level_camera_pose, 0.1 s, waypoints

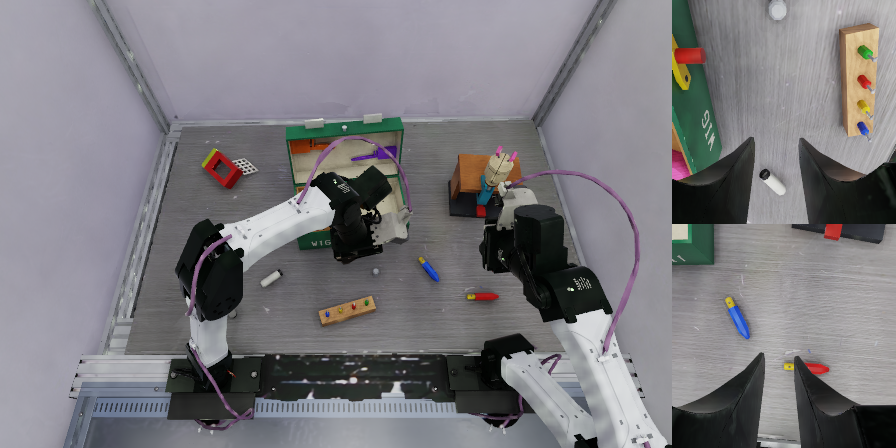R 289 740 368, -8 64 76, 100 0 10, 22. L 5 829 399, 24 97 2, 9 0 -100, 32. Camera 955, -2 87 50, 100 2 0
R572685342492564576600500510022 L501707350524597502509500400032

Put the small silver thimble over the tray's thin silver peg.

R572685342493565576600500509021 L516722350524597497486501401031
